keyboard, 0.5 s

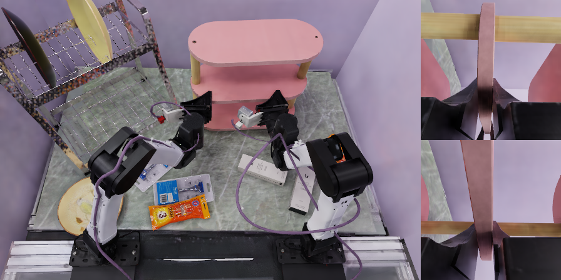R 230 773 649, -17 1 99, 0 -100 1, 16. L 1 773 642, 2 1 100, 0 -100 1, 16. Camera 958, 1 85 52, 100 -1 0

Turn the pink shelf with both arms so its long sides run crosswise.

R> d1 w8 q1 x7 L> d1 w6 q1 x6
